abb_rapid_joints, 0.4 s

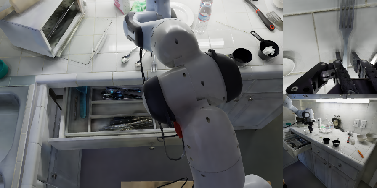R joints 29 41 -20 -90 16 126 9, 676 149 226, -3 0 -100, 7 100 0, 20. Camera -16 209 1165, 46 0 -89, -1 -100 -1
MoveAbsJ [28.6,40.6,-20.0,-89.9,15.7,126.5,9.1], vmax, fine, tool0;
g_MoveTo 20.3;

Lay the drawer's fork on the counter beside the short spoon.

MoveAbsJ [28.5,40.6,-19.9,-89.9,15.7,126.5,9.1], vmax, fine, tool0;
g_MoveTo 35.2;
